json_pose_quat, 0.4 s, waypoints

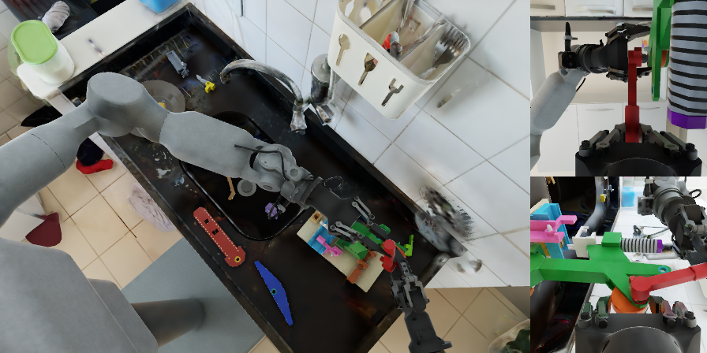R 552 -293 363, 52 85 -10, 0 11 99, 54. L 515 -261 468, 10 -99 12, 100 10 1, 20. Camera 293 -157 1080, 23 25 -94, 73 -68 0
{"right": {"position": [0.552, -0.293, 0.363], "rotation": [0.203, 0.182, 0.718, 0.640], "gripper": 0.054}, "left": {"position": [0.515, -0.261, 0.468], "rotation": [0.557, 0.448, 0.488, -0.500], "gripper": 0.020}}

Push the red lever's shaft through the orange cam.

{"right": {"rotation": [0.203, 0.182, 0.718, 0.641], "gripper": 0.013}, "left": {"position": [0.517, -0.259, 0.469], "rotation": [0.559, 0.446, 0.490, -0.499], "gripper": 0.000}}
